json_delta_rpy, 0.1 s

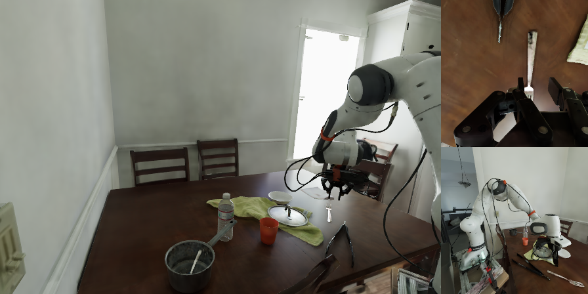R 338 -545 116, 5 -18 -98, 97 25 0, 36. Camera 167 573 556, 61 -77 -21, -78 -63 3

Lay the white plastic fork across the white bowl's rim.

{"arm": {"position": {"x": 0.0, "y": 0.4, "z": 0.5}, "grip": 0.43}}
